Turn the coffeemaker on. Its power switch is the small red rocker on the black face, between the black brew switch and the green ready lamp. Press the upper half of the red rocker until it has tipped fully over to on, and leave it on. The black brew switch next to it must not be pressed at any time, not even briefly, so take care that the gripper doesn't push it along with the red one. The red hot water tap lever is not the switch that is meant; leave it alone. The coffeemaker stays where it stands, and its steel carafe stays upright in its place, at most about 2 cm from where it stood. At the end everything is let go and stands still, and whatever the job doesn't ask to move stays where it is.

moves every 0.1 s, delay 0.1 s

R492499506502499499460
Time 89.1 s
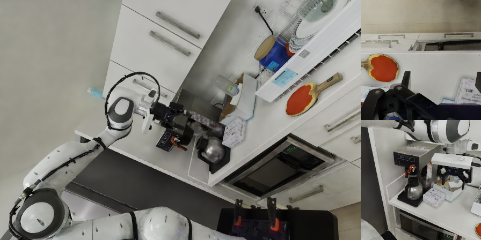C508 R441542452510600499414509550088e357466361

R484497513504499499460
R469494524507498498460
R456492533510497497460
R444490540514497496460
R436490543516497496460
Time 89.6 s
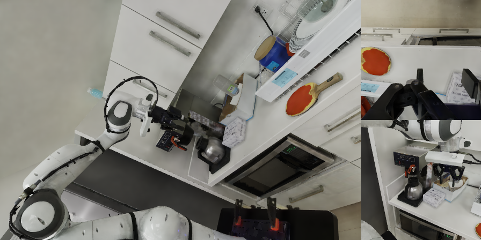C508 R433541460511599504412508547052e356466359

R433490544517497495460
R433490544517497495463
R433492544517497496472
R434493545517497496481
R436494545517497496491
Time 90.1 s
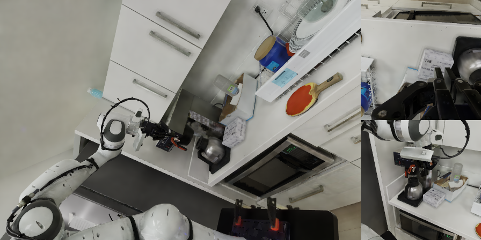C508 R409537479516596523409505542005e352469353

R437495546516497497500
R437495547516497497500
R438496548516497497500
R439498552516497497500
R440501554516497498500
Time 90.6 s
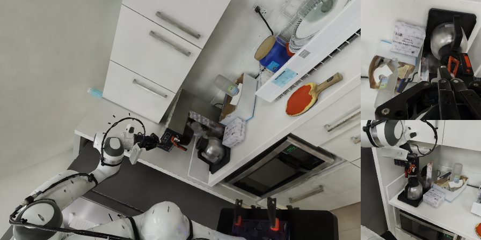C508 R385534498520588543407503536000e350469353

R446504554514497499500
R453505553513497498500
R466504549511498498500
R475503547509498498500
R484502540507499498500
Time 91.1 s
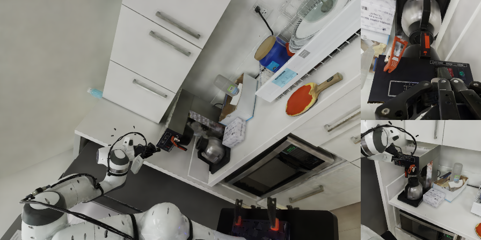C508 R364536515520579558405500531000e348468361

R490501535506499499500
R494500527505500499500
R497499521504500500500
R499498514
R500497510
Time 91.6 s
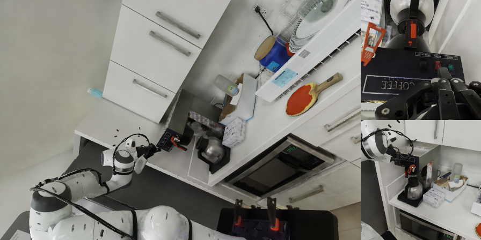C508 R360538524519575563405500530000e348466370

R501496507
R501496506
R501496505
R501496505
R501497505
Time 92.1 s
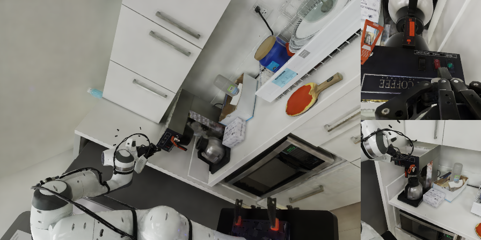C508 R360537526519575564405499530000e349466371

R500498503
R500500502
hold
hold
hold
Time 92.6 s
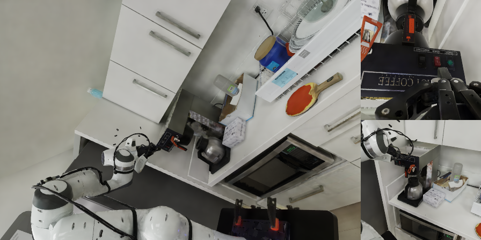C508 R361537526520574564405499530000e349466372

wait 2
R500502501
R500505502
R500506503
R500508504
R500508504
R500507503
R500507504
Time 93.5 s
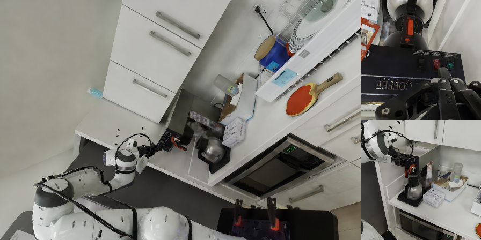C508 R360539528520574564405499530000e349466374

R500508504
R500507504
R500507504
R500507505
R500506504
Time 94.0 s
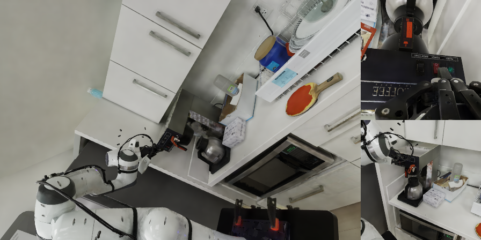C508 R360542529520574564405499530000e349466377

R500506505
R500507505
R500506505
R501506505
R501506506
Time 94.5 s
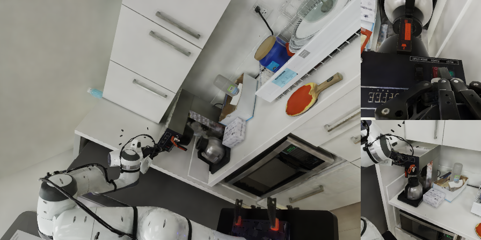C508 R360544530520574564405499530000e350466379

R501505505
R501506506
R501506506
R502505507
R502504507
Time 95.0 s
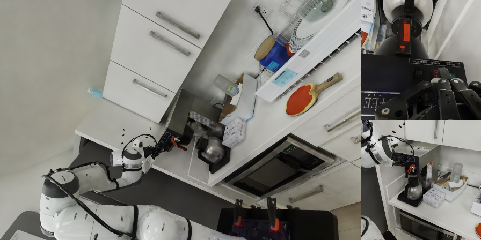C508 R361546532520574564405500530000e350466382

R502503507
R502502506
R502501505
R502500505
R502500504
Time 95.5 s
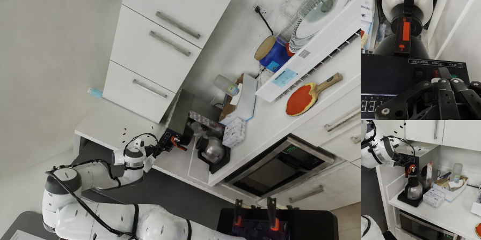C508 R362548534520574564405499530000e352465385

R502500504
R502500504
R502500504
R502499504
R503498504
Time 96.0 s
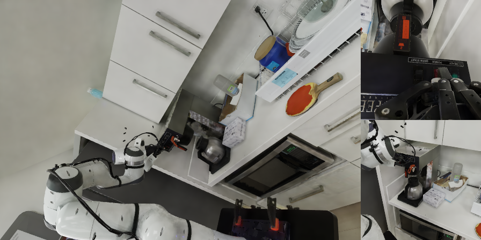C508 R362548536520574564405499530000e352465386

R503497504
R503497504
R500500500
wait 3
R497499493
R494497486
R490490480
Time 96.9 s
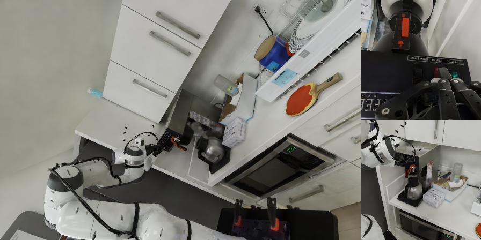C508 R361547536519574565404499530000e352465385

R490483474
R492474472
R495467472
R499474476499501497500
R501484480498500497500
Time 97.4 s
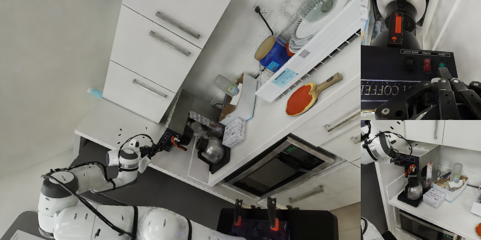C508 R357540532518573566405497530000e351465380

R503494484
R504501486
R504503488
R503503488
R501502490
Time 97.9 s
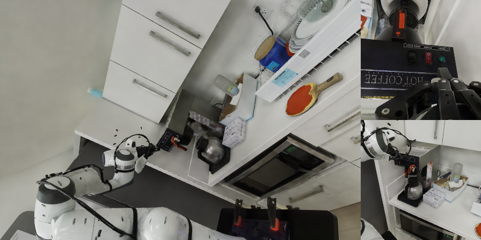C508 R357537530519573565405498530000e349466376

R500500492
R500499495
R501499498
hold
hold
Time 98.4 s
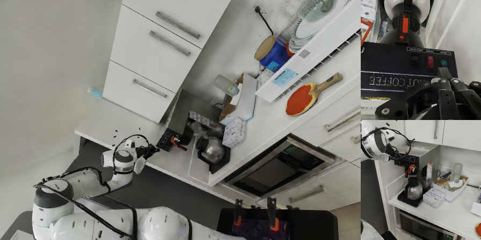C508 R358537528520574564405500530000e348466373

R500501502
R500501502
R499501502
R499501502
R499501502
R499501502
R499501502
R499501502
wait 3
R499499502
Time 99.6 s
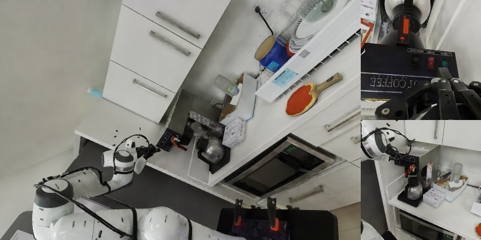C508 R358538528520574564405500530000e348466373

R499499502
R499498502
R498493495501500500540
R496489488501500500540
R493482476501500500540
R492476466500500500540
R493476460500501499540
